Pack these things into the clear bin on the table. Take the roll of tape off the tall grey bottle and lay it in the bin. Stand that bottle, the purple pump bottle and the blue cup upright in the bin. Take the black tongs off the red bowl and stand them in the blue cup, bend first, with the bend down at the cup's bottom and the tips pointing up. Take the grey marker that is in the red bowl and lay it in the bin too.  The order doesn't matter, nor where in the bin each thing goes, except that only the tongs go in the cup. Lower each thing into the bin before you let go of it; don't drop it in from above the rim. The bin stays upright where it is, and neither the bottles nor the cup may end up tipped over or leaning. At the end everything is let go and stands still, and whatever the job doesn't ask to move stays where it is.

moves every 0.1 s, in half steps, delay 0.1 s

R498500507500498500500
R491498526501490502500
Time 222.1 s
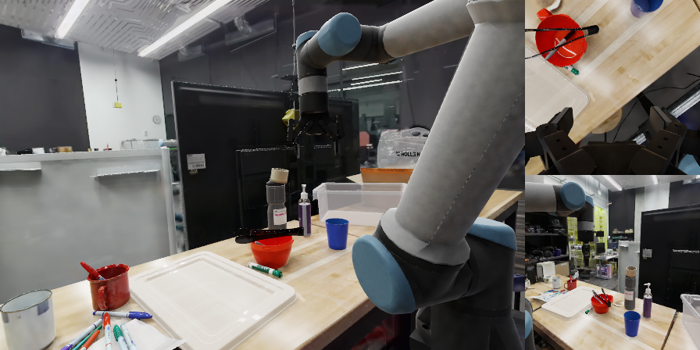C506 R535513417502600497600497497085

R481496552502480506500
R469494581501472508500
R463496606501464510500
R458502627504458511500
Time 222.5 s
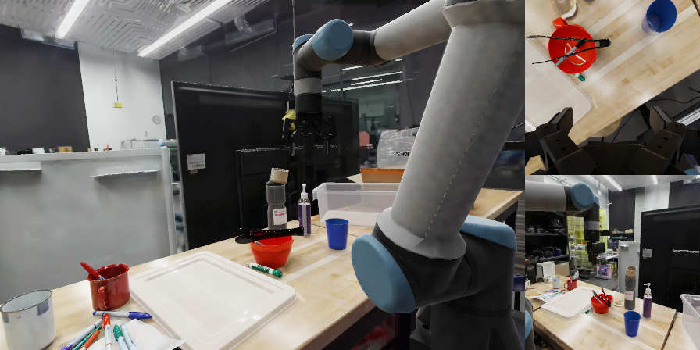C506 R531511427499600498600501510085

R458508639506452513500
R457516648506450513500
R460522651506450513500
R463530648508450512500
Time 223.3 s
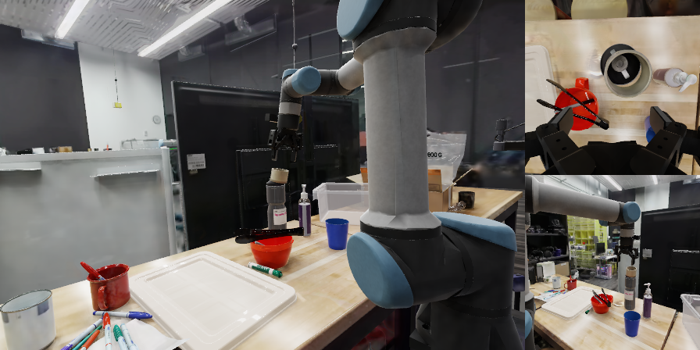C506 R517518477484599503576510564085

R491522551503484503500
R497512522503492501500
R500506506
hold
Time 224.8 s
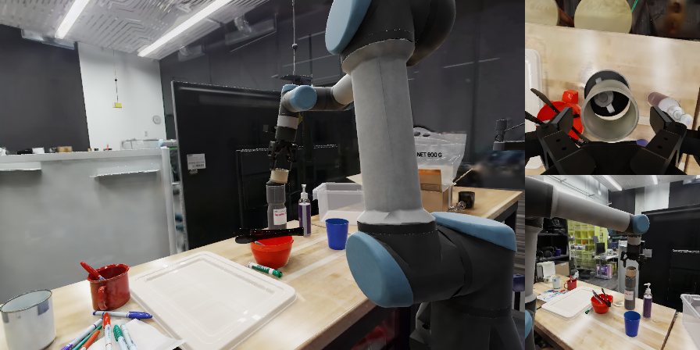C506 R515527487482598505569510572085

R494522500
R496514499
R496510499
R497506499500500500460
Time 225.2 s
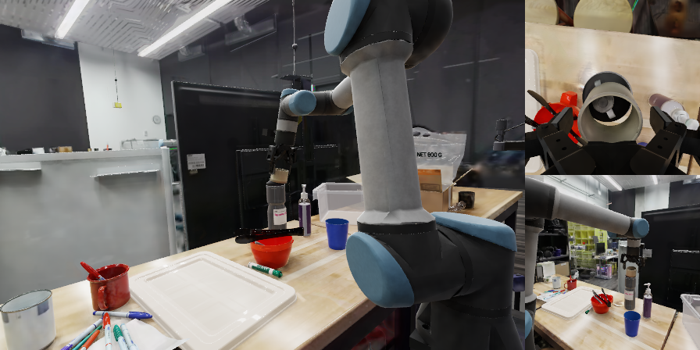C506 R514531487482598505569510572085

R497506499500500500460
R497504499500500500460
R497504499500500500460
R497498499500500500460
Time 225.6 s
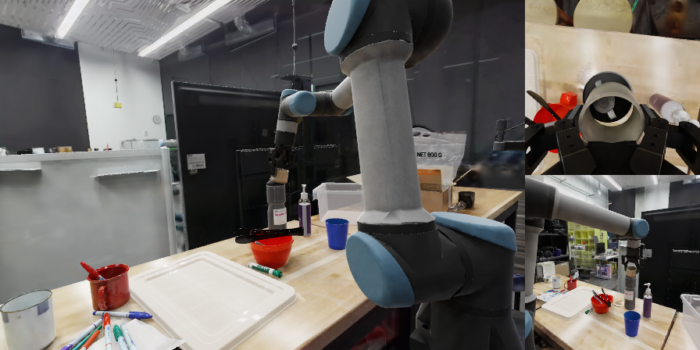C506 R514531487482598505569509572061

R497492499500500500460
R499476498500500500460
R499462498
R499438498
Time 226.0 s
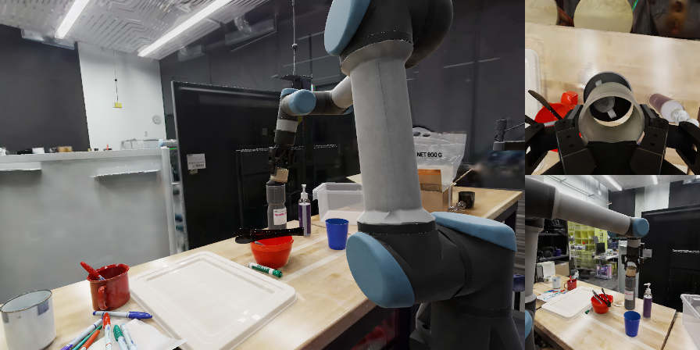C506 R514529487482598504569510572061

R498424501
R498428501
R498442501
R499466498
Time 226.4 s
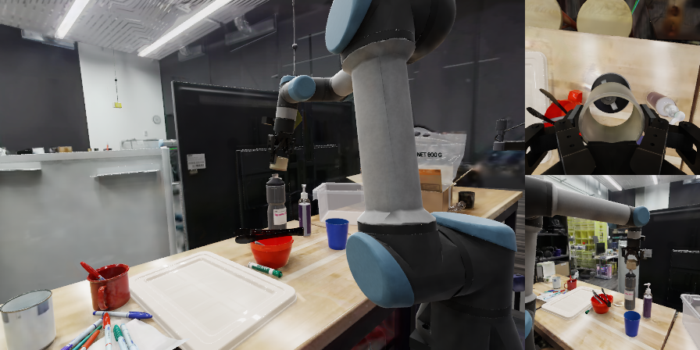C506 R514518487482598504569510572061

R499480498
R499492498
R499492498
R499492498
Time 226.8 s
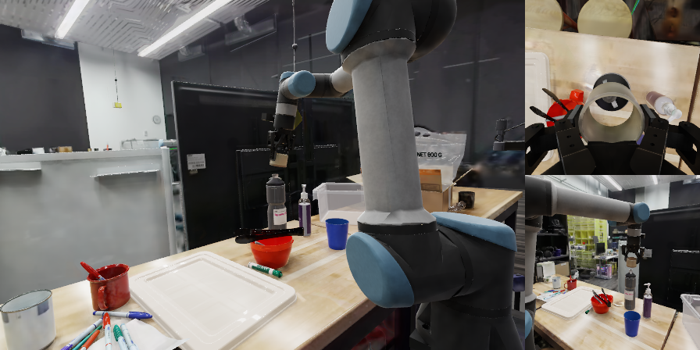C506 R514516487482598504569510572061

R499494498
hold
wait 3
R524508534499508498490
R592530618496530495490
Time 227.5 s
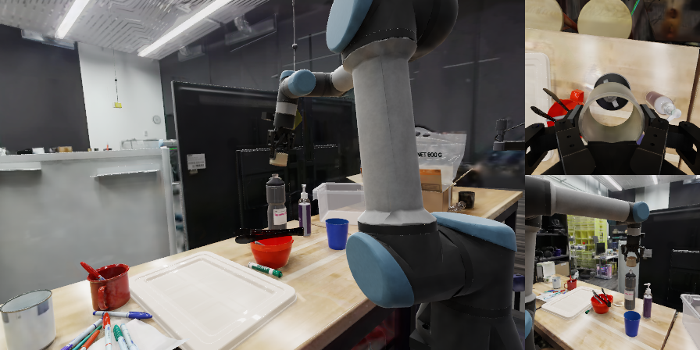C506 R514515487482598505569509572061

R693564716493556490490
R658556668493546492490
R712578678490552488490
R764602676488560487490
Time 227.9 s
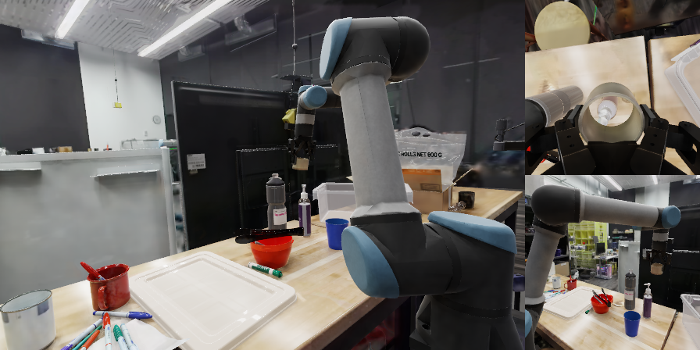C506 R540523516488599506586507550061

R735592652491552490490
R704586599491542492490
R647564558494528495490
R622554547494524495490
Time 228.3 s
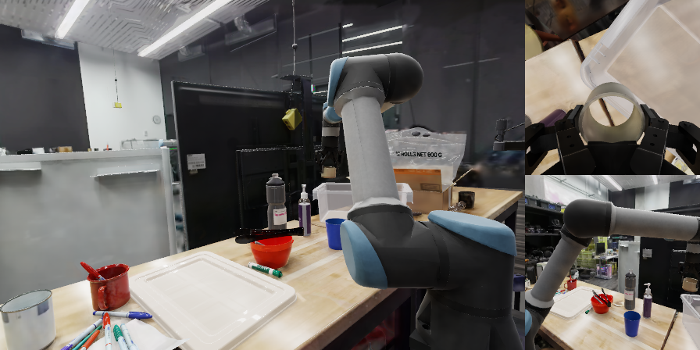C506 R580538541495600503597504522061

R532520509497506499490
R504508501
R504508501
R503510501
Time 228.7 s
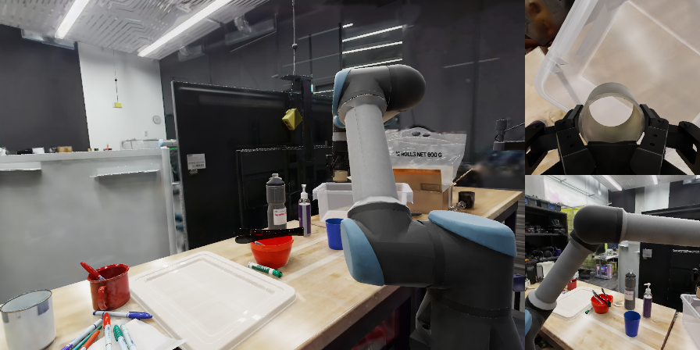C506 R589541544497600502599503516061

R503510501
R503508501
R502504499
hold
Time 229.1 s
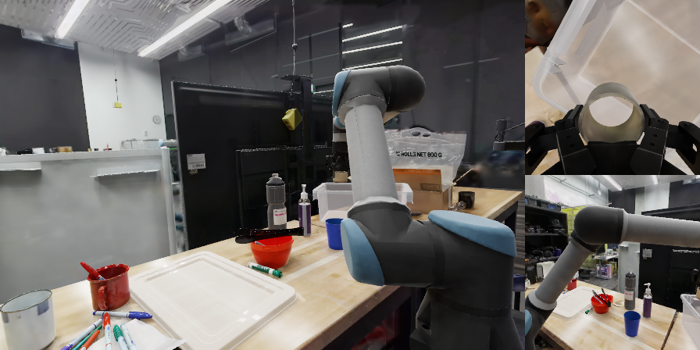C506 R590542544497600502599503516061

hold
R510550512499506498490
R528660529496518495490
R540756533493530492490
R535740518494528494490
R518628503497516497490
